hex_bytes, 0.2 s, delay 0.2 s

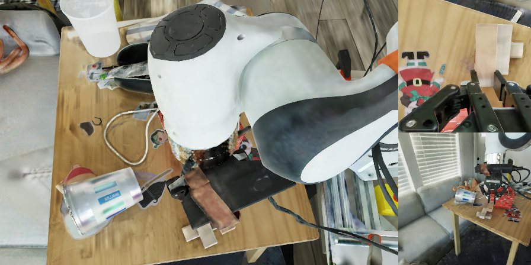R 23 547 155, 9 98 -15, -91 2 -41, 24. Camera 625, 0 89 45, 100 0 0

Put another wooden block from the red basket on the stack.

7FD800807800800800FF2
